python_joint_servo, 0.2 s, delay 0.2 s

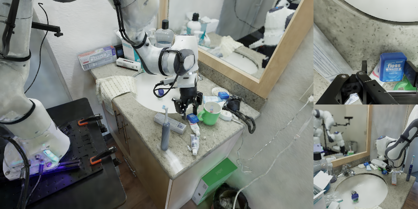R joints -15 29 5 -118 -39 144 111, 573 -139 26, -1 -33 -94, 100 2 -2, 62. Camera 170 -516 606, 37 61 -70, 87 -50 2
arm.servo_j([-0.255, 0.508, 0.096, -2.064, -0.679, 2.512, 1.934])
arm.gripper.move(0.062)

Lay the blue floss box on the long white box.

arm.servo_j([-0.250, 0.550, 0.084, -2.029, -0.708, 2.535, 1.944])
